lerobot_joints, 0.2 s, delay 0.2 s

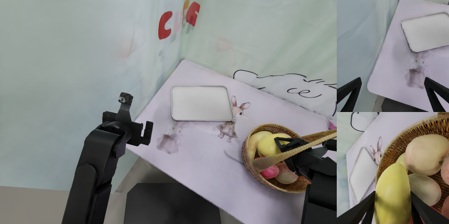R joints 20 3 -32 -110 -53 -17 55, 380 -373 126, 72 6 -69, -57 -53 -63, 51. L joints -14 -4 -10 125 2 -4 -65, 433 133 210, 69 -18 -71, -25 -97 0, 99. Torso joints 13. Base. Camera 218 24 648, 50 0 -87, 0 -100 0
{"right_j1.pos": 20.0, "right_j2.pos": 3.3, "right_j3.pos": -32.4, "right_j4.pos": -109.9, "right_j5.pos": -53.0, "right_j6.pos": -16.5, "right_j7.pos": 55.5, "right_grip.pos": 51, "left_j1.pos": -14.0, "left_j2.pos": -3.5, "left_j3.pos": -9.8, "left_j4.pos": 124.6, "left_j5.pos": 2.2, "left_j6.pos": -3.7, "left_j7.pos": -65.2, "left_grip.pos": 99, "t1.pos": 12.7, "forward.pos": 0.0, "left.pos": 0.0, "turn_left.pos": 0.0}

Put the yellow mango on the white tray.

{"right_j1.pos": 20.4, "right_j2.pos": 3.5, "right_j3.pos": -32.8, "right_j4.pos": -111.0, "right_j5.pos": -53.2, "right_j6.pos": -18.3, "right_j7.pos": 57.6, "right_grip.pos": 38, "left_j1.pos": -14.0, "left_j2.pos": -3.5, "left_j3.pos": -9.8, "left_j4.pos": 124.6, "left_j5.pos": 2.2, "left_j6.pos": -3.7, "left_j7.pos": -65.2, "left_grip.pos": 99, "t1.pos": 12.7, "forward.pos": 0.0, "left.pos": 0.0, "turn_left.pos": 0.0}
